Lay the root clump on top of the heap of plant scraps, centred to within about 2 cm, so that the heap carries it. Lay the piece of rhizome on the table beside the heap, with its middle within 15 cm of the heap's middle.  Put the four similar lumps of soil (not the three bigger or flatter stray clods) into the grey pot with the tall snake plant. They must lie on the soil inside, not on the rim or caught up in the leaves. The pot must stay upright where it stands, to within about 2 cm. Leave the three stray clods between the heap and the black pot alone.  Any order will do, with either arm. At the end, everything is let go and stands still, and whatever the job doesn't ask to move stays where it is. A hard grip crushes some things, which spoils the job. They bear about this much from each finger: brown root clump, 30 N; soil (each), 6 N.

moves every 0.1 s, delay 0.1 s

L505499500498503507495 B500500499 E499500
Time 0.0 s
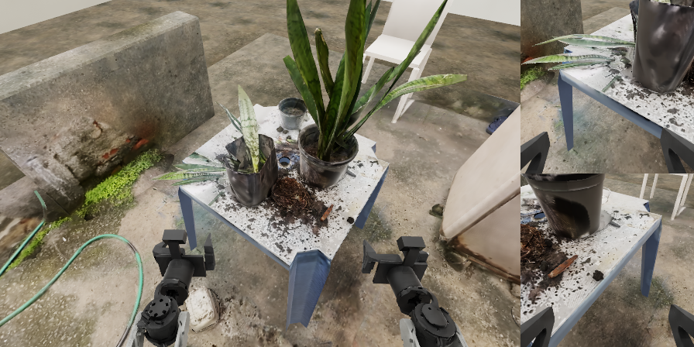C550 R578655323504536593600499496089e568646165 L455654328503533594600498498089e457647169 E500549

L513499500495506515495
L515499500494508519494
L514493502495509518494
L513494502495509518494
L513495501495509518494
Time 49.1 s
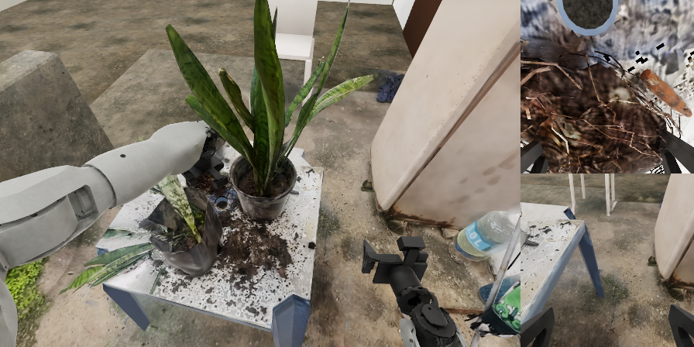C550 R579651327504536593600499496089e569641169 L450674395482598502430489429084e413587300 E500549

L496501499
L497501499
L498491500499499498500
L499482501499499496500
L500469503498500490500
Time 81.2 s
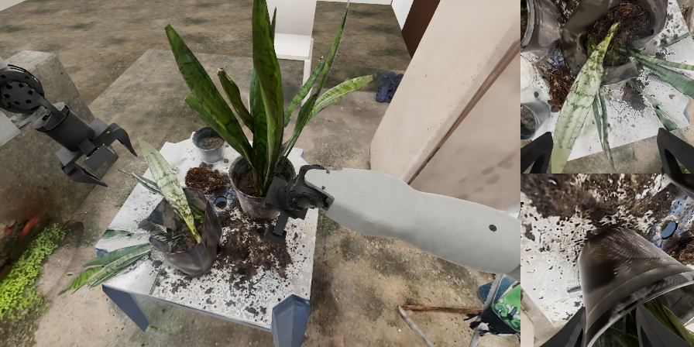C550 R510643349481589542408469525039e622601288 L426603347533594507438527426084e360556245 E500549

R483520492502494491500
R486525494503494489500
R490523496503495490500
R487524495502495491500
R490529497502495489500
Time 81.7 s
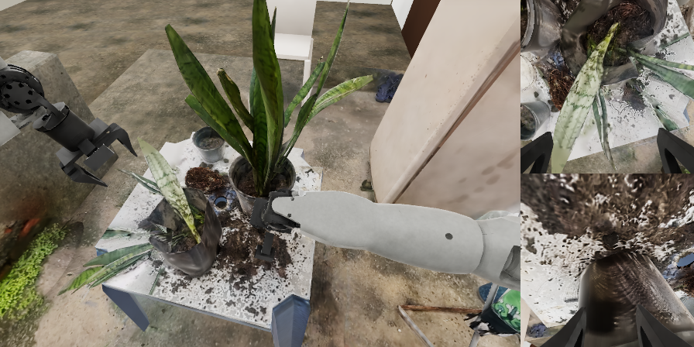C550 R504655344491589544403483515039e613604292 L426603347533594507438527426084e360556245 E500549

R490529499502495489500
R492517498501497494500
R495512502501498497500e491507499
R499514506501499497500
R501517505500499497500
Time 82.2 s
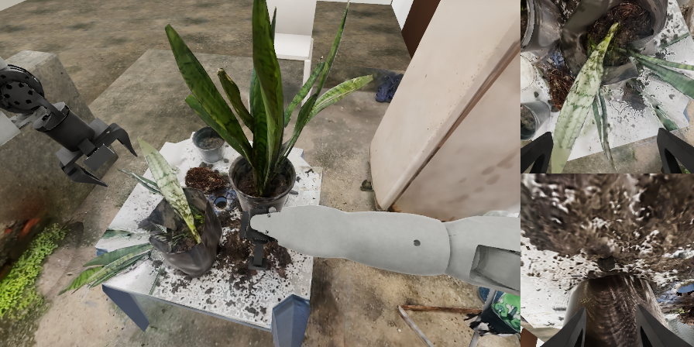C550 R501664346499589546401494509039e606606294 L426603347533594507438527426084e360556245 E500549

R501518501500499497500
R497513500
R496509501500499499500
R498508501500499498500
R500509502
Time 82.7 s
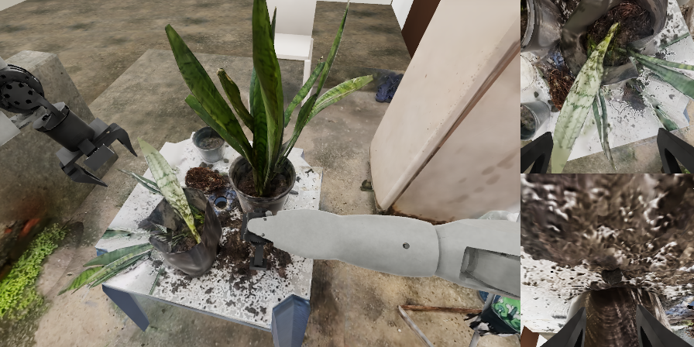C550 R501670346502589546400498508039e604608293 L426603347533594507438527426084e360556245 E500549

R499508501500499499500e496508495
R499508501500499499500e496509494
R500507498
R500504499
hold
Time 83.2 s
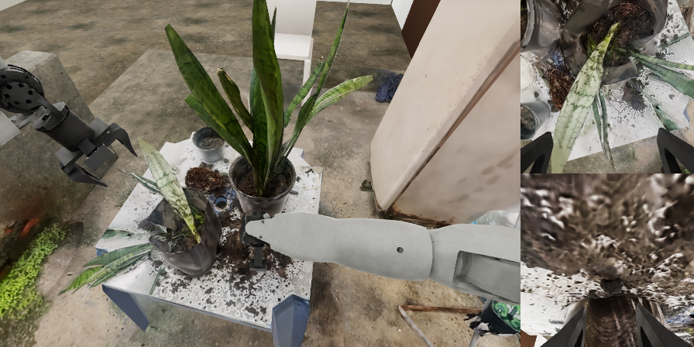C550 R500673346503589546400499507039e602610292 L426603347533594507438527426084e360556245 E500549

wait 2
R500508504
R500514508
R500517507
R500513503
R499510502
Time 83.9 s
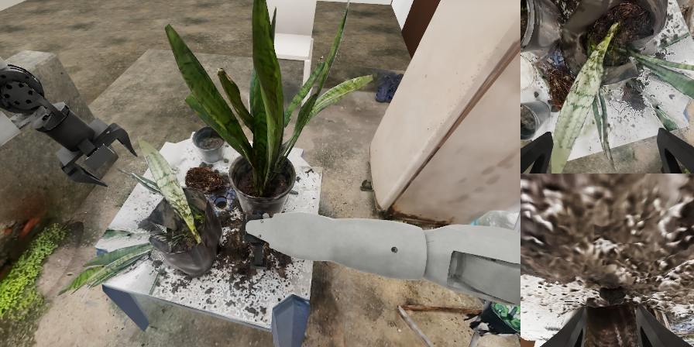C550 R501678349503589546400500507039e601611292 L426603347533594507438527426084e360556245 E500549

R499509503
R500509503e497507495
R501508502e497508494
R500510500
R500509502
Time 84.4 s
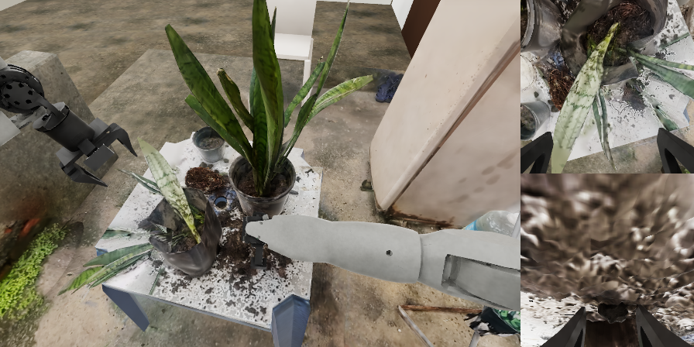C550 R501682350503589546400500507039e600613291 L426603347533594507438527426084e360556245 E500549

R499506503
R500503502500500500485
R500502502500500500485
R503502501500500499492
R504502500
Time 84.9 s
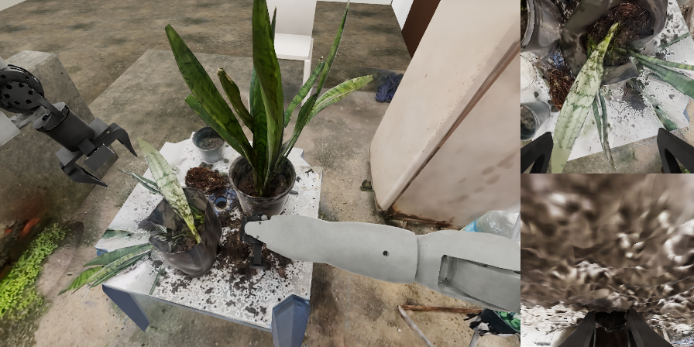C550 R499682351502589546400498506023e599614291 L426603347533594507438527426084e360556245 E500549

R503502500
R502502501
R502502500
R503502500
R502502500
hold
R500501500500500500495
R500501500500500500495
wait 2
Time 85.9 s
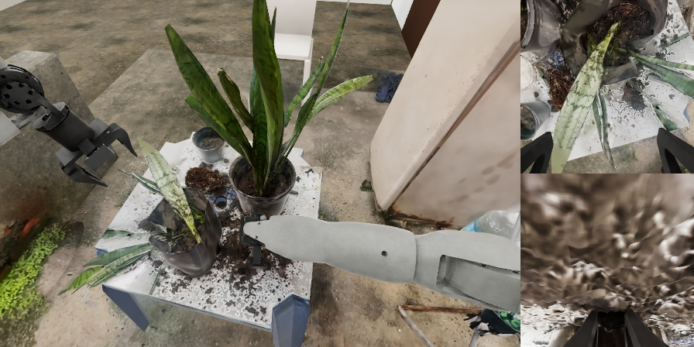C550 R499682351502589546400499506019e598614291 L426603347533594507438527426084e360556245 E500549

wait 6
R501500500500500500505
R501500500500500500505
hold
hold
hold
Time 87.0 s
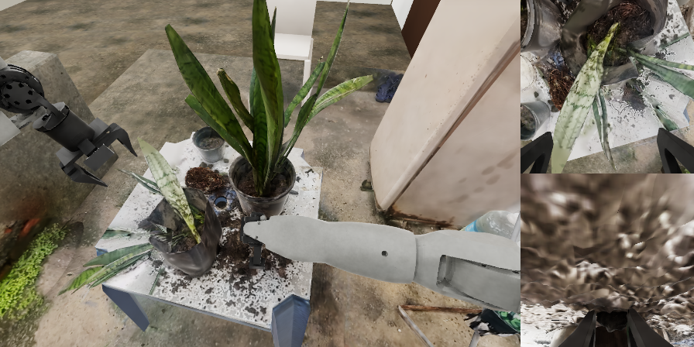C550 R499682351503589546400500506023e598614291 L426603347533594507438527426084e360556245 E500549

hold
R500501500500500501495
R500500500500500501495
R500500500500500500495
hold
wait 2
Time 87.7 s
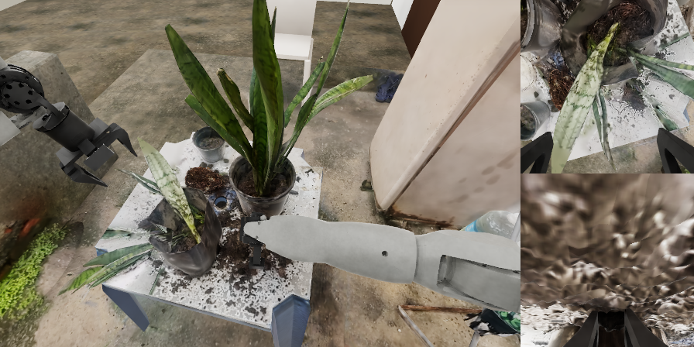C550 R499682351501588547400499506019e600613291 L426603347533594507438527426084e360556245 E500549

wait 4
R500488494
R500476487500501500500
R502461483499501504500
R501450480498501508500
R513448489496502513500
R525452498494503517500
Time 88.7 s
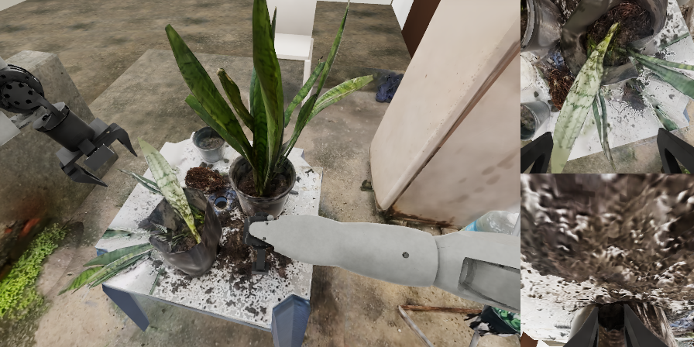C550 R502670343501591543400497508019e606611289 L426603347533594507438527426084e360556245 E500549

R533457507493504517500
R536459512493505516500
R530457517493505517500
R525455520493504517500e531487487
R522455525493504517500e523488491
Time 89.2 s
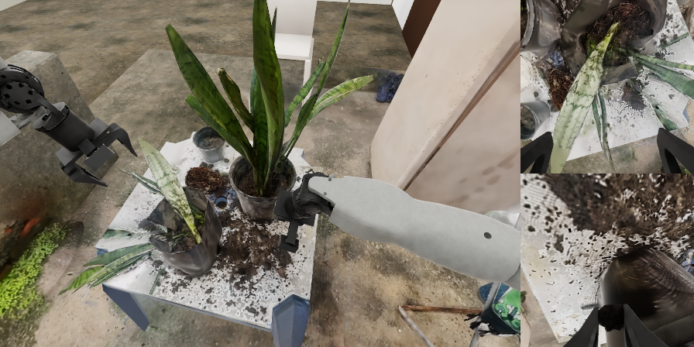C550 R520647349477593530407470521019e627603283 L426603347533594507438527426084e360556245 E500549

R518458526492504517500
R511463531491504516500
R506464538491504516500
R490480536495503512500
R476496531498502508500
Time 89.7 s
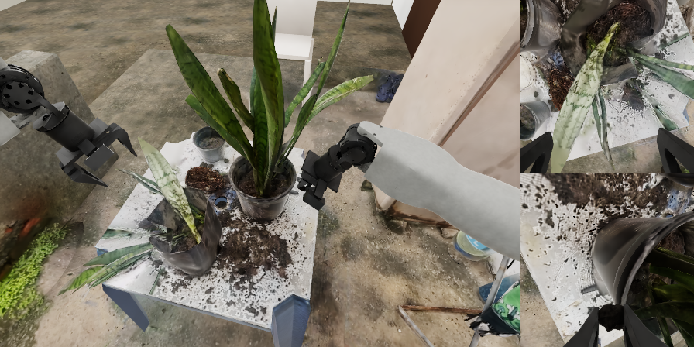C550 R528633364456588518420453536019e631600283 L426603347533594507438527426084e360556245 E500549

R465508519498499506500
R466513508499498505500
R474510506501499504500
R481509505501499503500
R485507505
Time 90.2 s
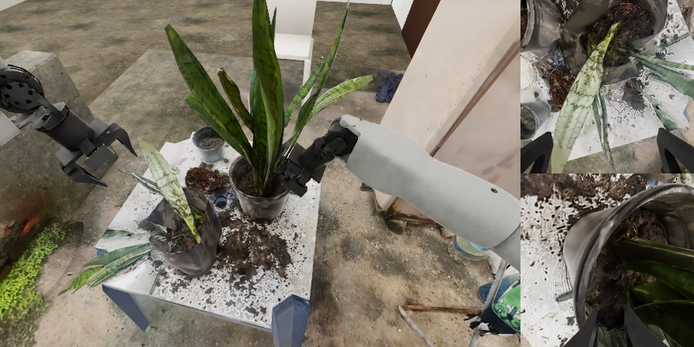C550 R518640369452587515421450537019e623602287 L426603347533594507438527426084e360556245 E500549

R487504504502499502500
R488499502502499502500
R488499500e492507500
R489500501
R488503500
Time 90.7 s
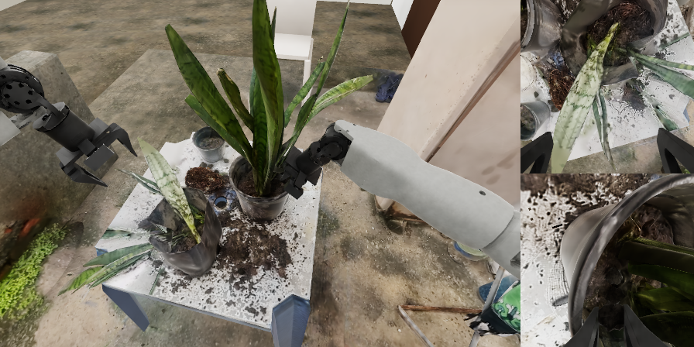C550 R517644371452586516422450537018e621604287 L426603347533594507438527426084e360556245 E500549

R489502501
R489502501
R490501500
R491499499501499502510
R492498499501499502510
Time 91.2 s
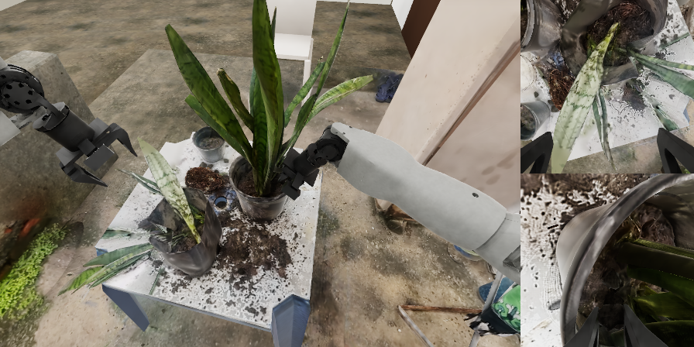C550 R515645372451586517422449537021e619605287 L426603347533594507438527426084e360556245 E500549

R493499499500499502506
R494500498
R495501498
R495500498
R495500498
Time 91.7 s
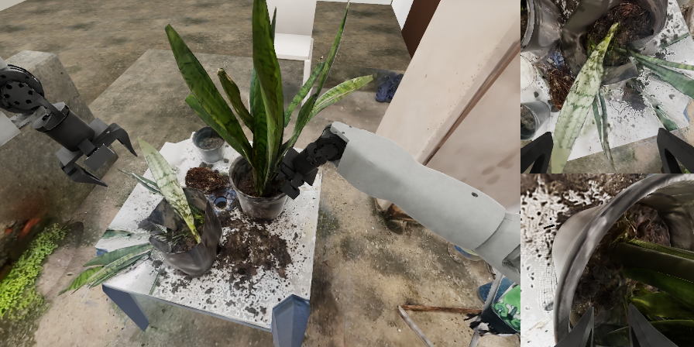C550 R515644372451585517422448536026e620605287 L426603347533594507438527426084e360556245 E500549

R496501498
R497501499
R497501498
R497501498
R497501498
R497501499
R497501498
R497501498
R497501499
R497501499
R497501498
R497501498
R504487496
R510474494
R522462488500500499500
R532453487502501498500
R524471481501503496513
R510491475500504494513
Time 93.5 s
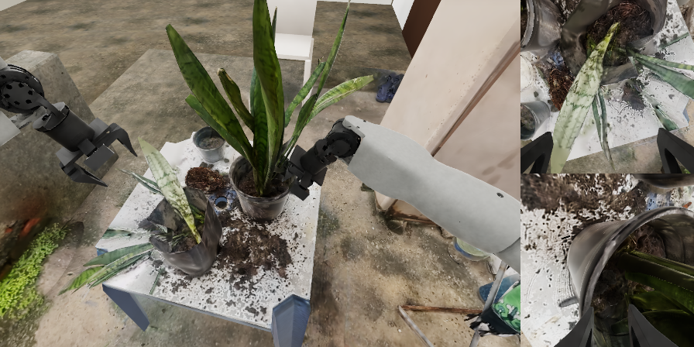C550 R522633364454587515421451537032e625603285 L426603347533594507438527426084e360556245 E500549

R498503472499503494508
R486511470498501495500
R484513477498502494500
R480511480499502495500
R477512481499502495500e482514502
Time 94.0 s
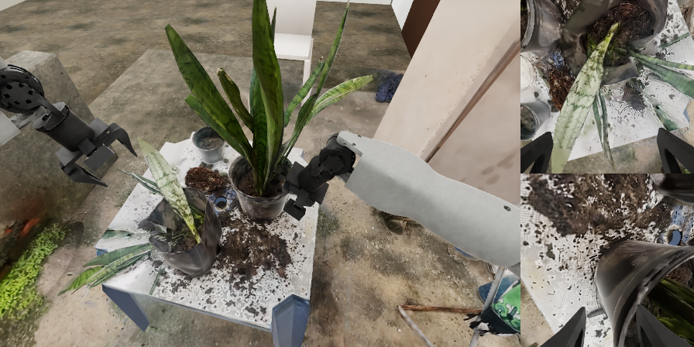C550 R517642350465593512418463543039e625605283 L426603347533594507438527426084e360556245 E500549

R477513480499502495500e480515501
R476514480499501496500
R476514479499501496500
R477513482499502495500
R477511484499502495500
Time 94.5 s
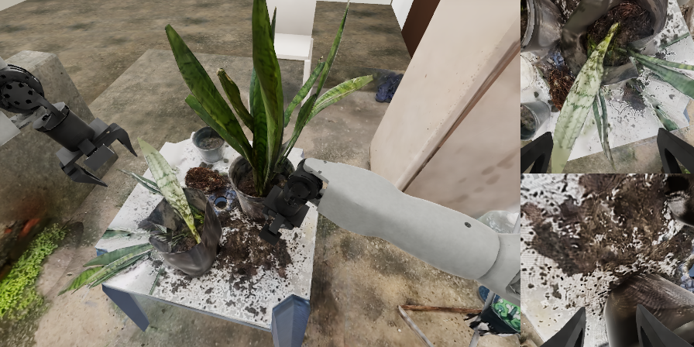C550 R507652339475596509416474547039e615611284 L426603347533594507438527426084e360556245 E500549

R475512483499502495500
R475512483499503494500
R476512483499503494500
R475510482498502494500e476498514
R476509482498503494500e475494516
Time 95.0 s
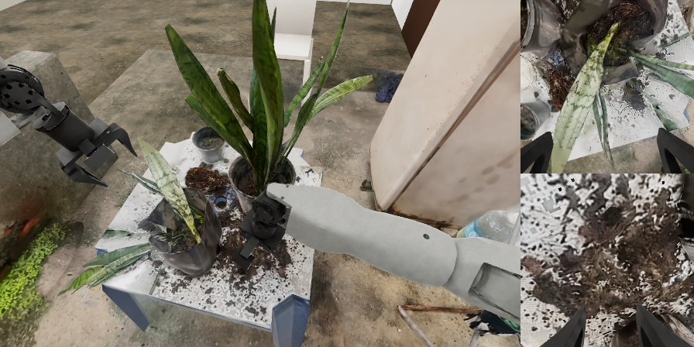C550 R495663327487599505415486551039e604615287 L426603347533594507438527426084e360556245 E500549

R480505487499503493500
R483496497501502497500
R487500499501501498500
R493505499500501498500e492489512
R496507499500502497500e494486514
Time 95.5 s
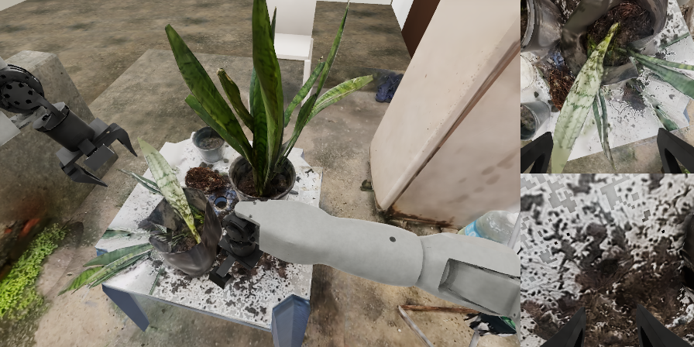C550 R488669319496600502416496553039e595615290 L426603347533594507438527426084e360556245 E500549

R496501505
R494496509502502500500
R494498504501501500500
R495499503501501499500e496488511
R497500503e497486513
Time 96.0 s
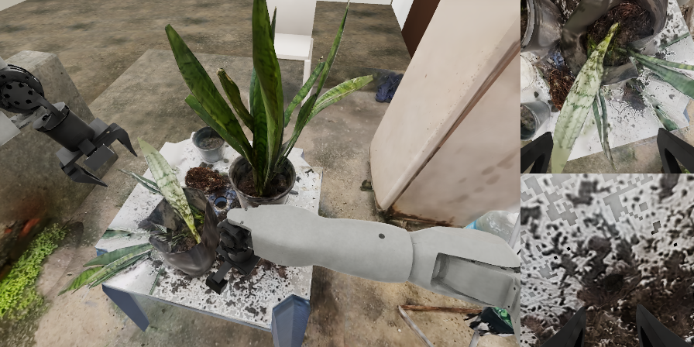C550 R487673318499600501417499555039e593613293 L426603347533594507438527426084e360556245 E500549

R497498505501501499500
R495492509
R497494507
R498494505e500492506
R499494505e501492506
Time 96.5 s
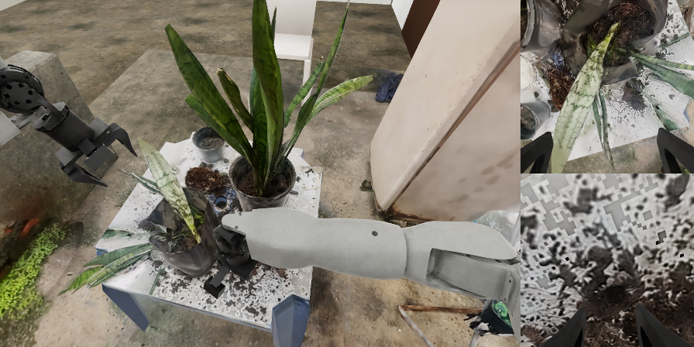C550 R486674317501600500417500555039e592611295 L426603347533594507438527426084e360556245 E500549

R500492508
R499492508
R500495505
R501498502
hold
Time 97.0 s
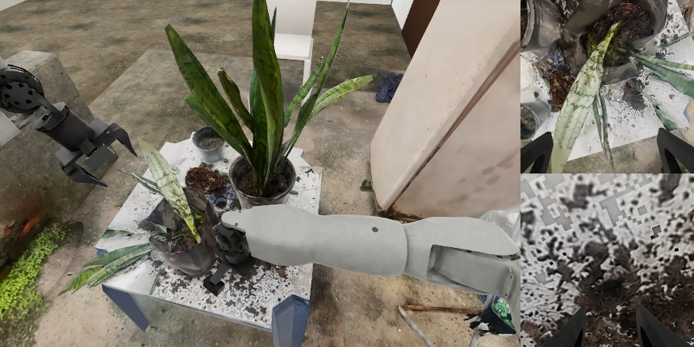C550 R486673319500600501417500556039e592610296 L426603347533594507438527426084e360556245 E500549

hold
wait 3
R500509500
R500515500
R501518499
R502514498
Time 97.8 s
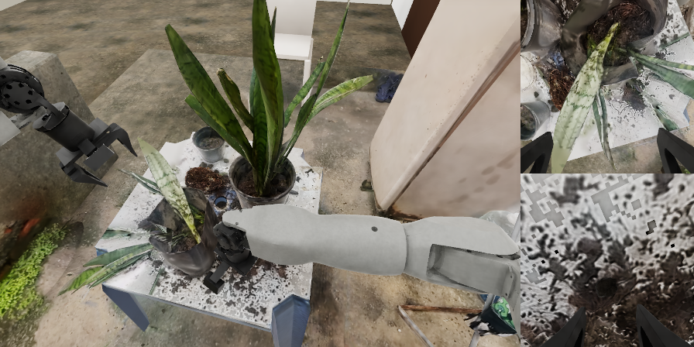C550 R486676320500600502418499557039e592610296 L426603347533594507438527426084e360556245 E500549

R501512497
R499510498
R500510499
R499510497
R498510496
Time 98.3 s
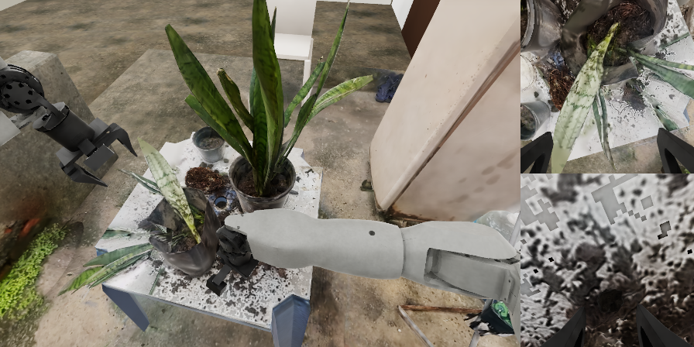C550 R487680320500600501418499557039e591612295 L426603347533594507438527426084e360556245 E500549

R498509497
R499508498
R499505498500499500484
R499503498500499500484
R499502498500499500491
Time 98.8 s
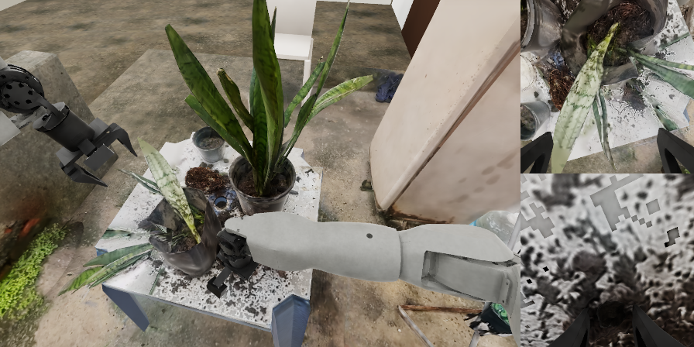C550 R486682320500600501418499557022e591613294 L426603347533594507438527426084e360556245 E500549

R499502498
R499502498
R499501498
hold
hold
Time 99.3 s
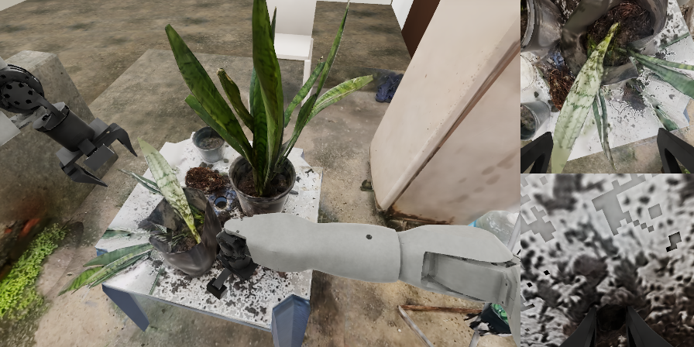C550 R486683319500600501418499557022e591613294 L426603347533594507438527426084e360556245 E500549

hold
hold
R500500500500500500495
R500500500500500500495
hold
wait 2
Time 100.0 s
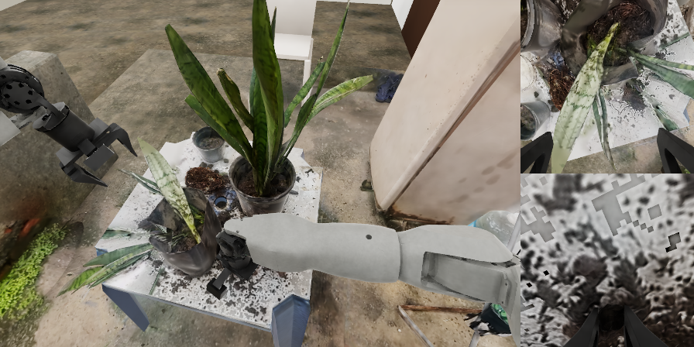C550 R486683319500600501417499556019e591613294 L426603347533594507438527426084e360556245 E500549

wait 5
R500500500500500500505
R500500500500500500505
hold
hold
hold
hold
R500500500500500500495
R500500500500500500495
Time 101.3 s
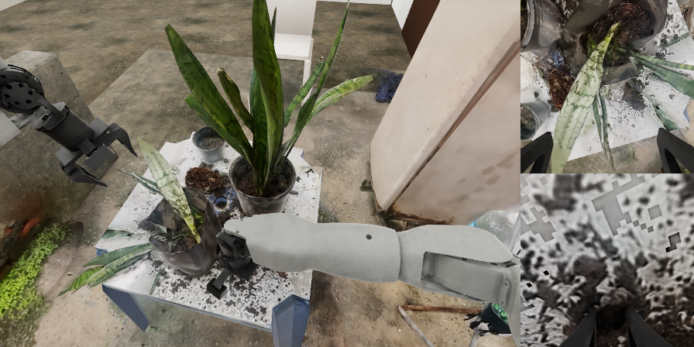C550 R486683319500600501417499556021e591613294 L426603347533594507438527426084e360556245 E500549

R500500500500500500495
hold
hold
hold
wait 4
R501487500
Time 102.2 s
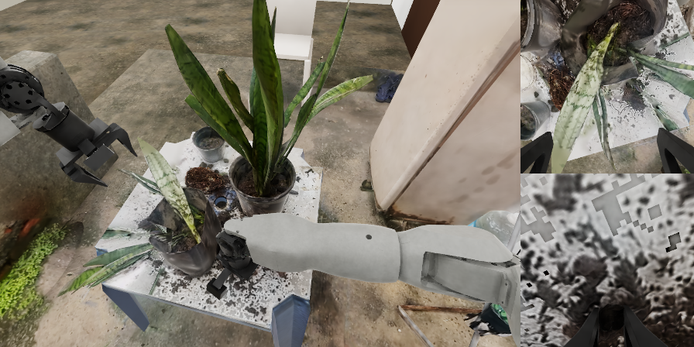C550 R486683319500600501417499556018e591612294 L426603347533594507438527426084e360556245 E500549

R501473500
R505458507501499501500
R508447517504499503500
R521451530507499505500
R530460535508499507500
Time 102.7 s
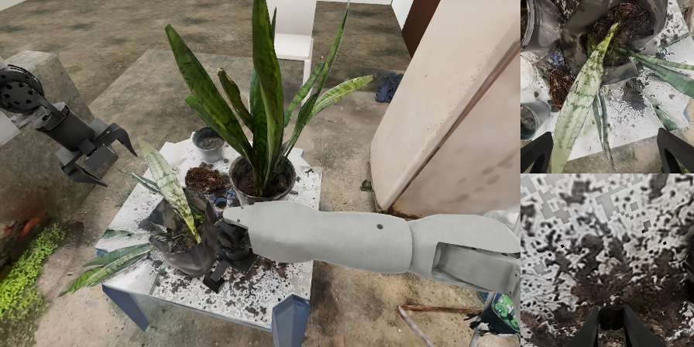C550 R487664323496600506416493553018e597607297 L426603347533594507438527426084e360556245 E500549

R536467537508498508500
R539470536508498508500e548477496
R540471535508498508500e547478492
R541468535508499508500
R541467535508499508500
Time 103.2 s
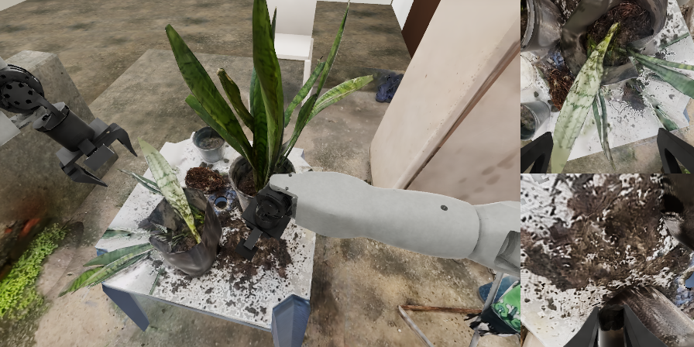C550 R502649339480596519416473546018e616597295 L426603347533594507438527426084e360556245 E500549

R541470533508498507500
R540471534509498507500
R539471535509499508500
R533477535508499507500
R526483534507499505500
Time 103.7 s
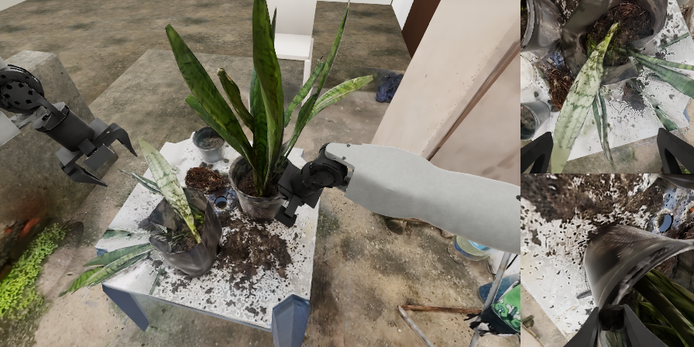C550 R519634355465588532419455537018e632590289 L426603347533594507438527426084e360556245 E500549

R519486531506499505500
R505498531504500504500e497505500
R496510532503500503500e486512505
R490517530503500502500
R483523514
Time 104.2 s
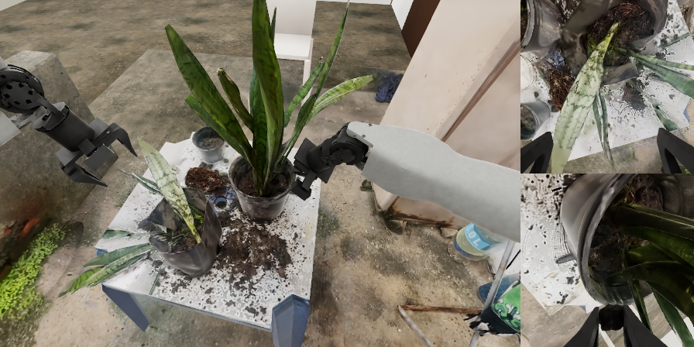C550 R523634372460583539422447533018e633590288 L426603347533594507438527426084e360556245 E500549

R486521508
R490515508
R493513508
R495511506
R496507503
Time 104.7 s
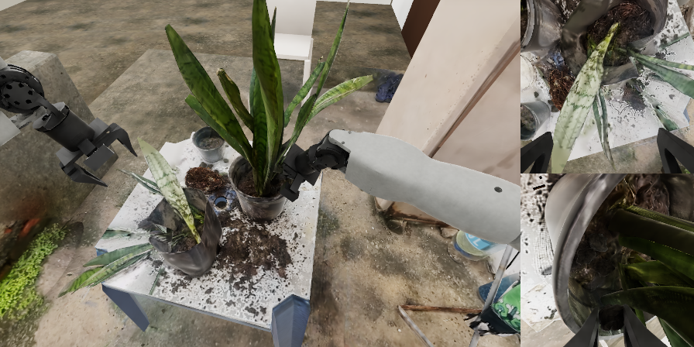C550 R517641375459583539422447532018e627593290 L426603347533594507438527426084e360556245 E500549

R497506501
R497506502
R498507503
R497508502
R497508502
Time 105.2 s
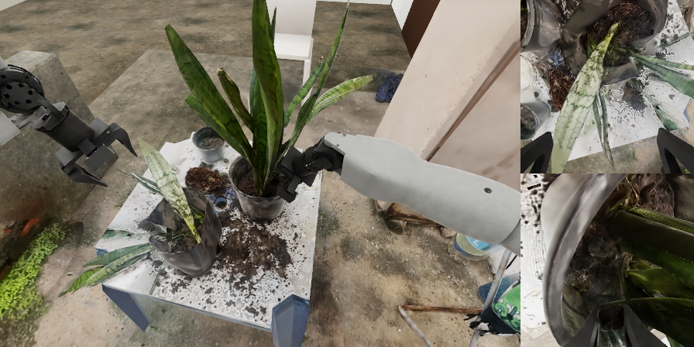C550 R516644376459583539422447532018e625595291 L426603347533594507438527426084e360556245 E500549

R497507502
R498504501500500501509
R499501500500500501509
R501501500500500500507
hold
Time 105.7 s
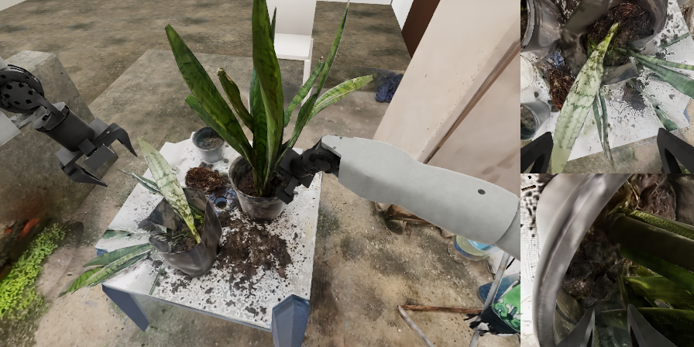C550 R515645377458582539422446531026e624595291 L426603347533594507438527426084e360556245 E500549

hold
hold
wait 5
R505489495
R510478491
R518468485
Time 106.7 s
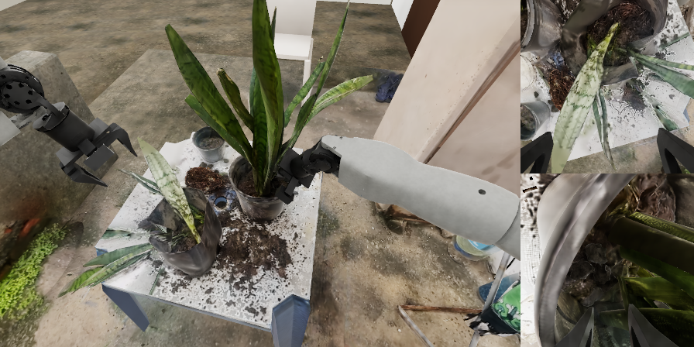C550 R516644374459583538421447531027e627594290 L425603347533594507438527426084e360556245 E500549

R525462484500501500500
R530461482500501498500
R531464479500502498500
R530466475500502496540
R530468473500501495540
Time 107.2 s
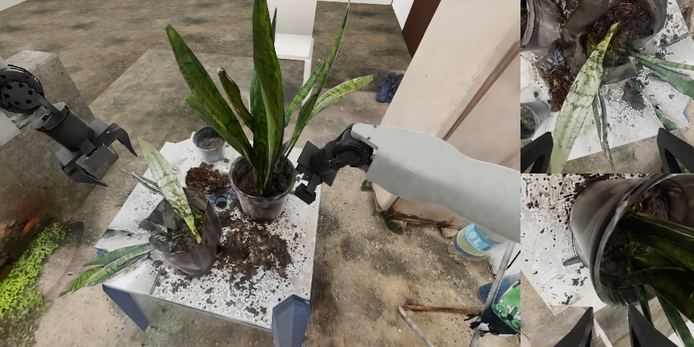C550 R528628363463585537419451532040e638587285 L426603347533594507438527426084e360556245 E500549

R528468473499501492540e520485487
R528468472499503489525e516486491
R514480483499502494513
R502492493
R499498501
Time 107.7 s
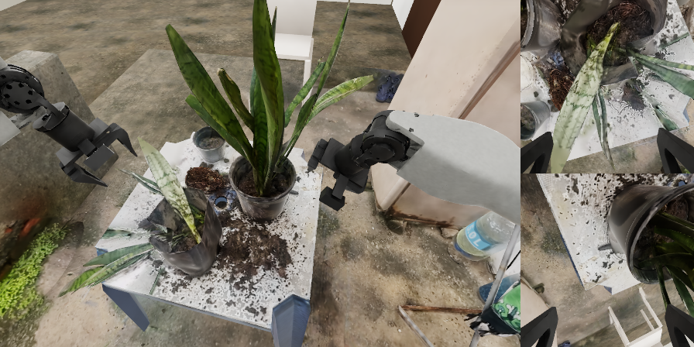C550 R538616353475590536414462535084e645581280 L426603347533594507438527426084e360556245 E500549

hold
hold
hold
hold
hold
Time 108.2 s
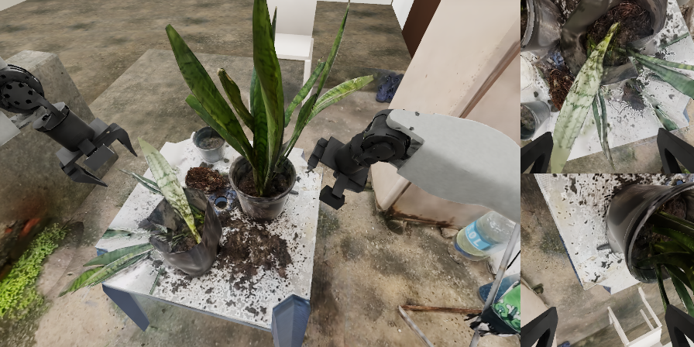C550 R538616353474590536414462535084e645581281 L426603347533594507438527426084e360556245 E500549

hold
hold
hold
hold
hold
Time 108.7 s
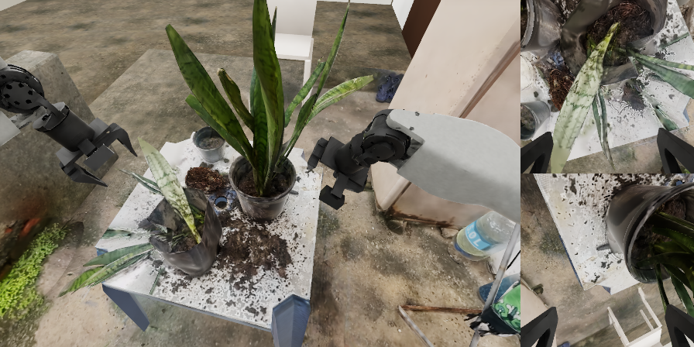C550 R538616353474590536414462535084e645581281 L426603347533594507438527426084e360556245 E500549

hold
hold
hold
hold
hold
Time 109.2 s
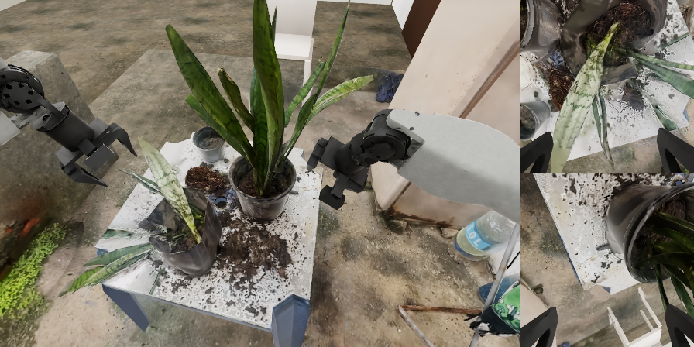C550 R538616353474590536414462535084e645581281 L426603347533594507438527426084e360556245 E500549

done
